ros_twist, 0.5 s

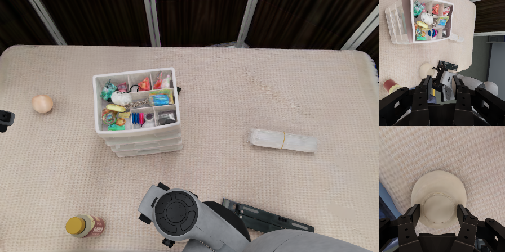R 176 -1 67, 0 0 -100, 89 -46 0, 57. L 309 293 434, 3 -72 -69, 2 -69 72, 34. Camera 147 -21 841, 36 1 -93, 2 -100 0

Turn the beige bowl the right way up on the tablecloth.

right_twist: {linear: {x: 0.002, y: 0.002, z: 0.007}, angular: {x: 0.00, y: 0.00, z: 0.00}}
right_gripper: {position: 0.010}
left_twist: {linear: {x: 0.000, y: 0.000, z: 0.000}, angular: {x: 0.00, y: 0.00, z: 0.00}}
left_gripper: {position: 0.034}
